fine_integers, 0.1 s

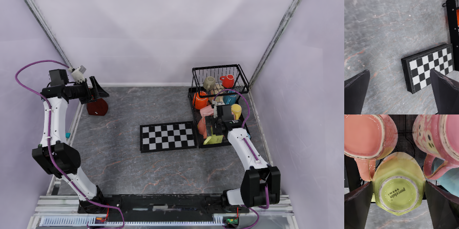R 342 -274 123, 53 1 -85, 11 -99 6, 76. L 457 312 270, 64 -46 -62, -11 -84 53, 87. Camera -94 -40 981, 53 0 -85, 0 -100 0
34226,-27358,12342,29855,1833,8650,7599,45722,31176,26981,24124,1222,9137,8703

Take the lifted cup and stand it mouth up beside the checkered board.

33474,-27459,14580,30022,1850,8112,5446,43937,27319,28407,22317,1773,8674,8718
